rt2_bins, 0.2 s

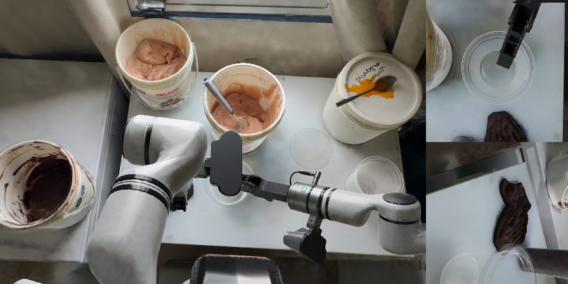R 279 -32 166, 28 70 -66, 27 60 75, 40. L 244 94 231, 0 0 -100, -100 -1 0, 33. Camera 127 29 907, 32 1 -95, 3 -100 0

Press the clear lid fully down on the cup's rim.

0 125 120 136 128 128 128 90 128 128 128 128 128 128 123
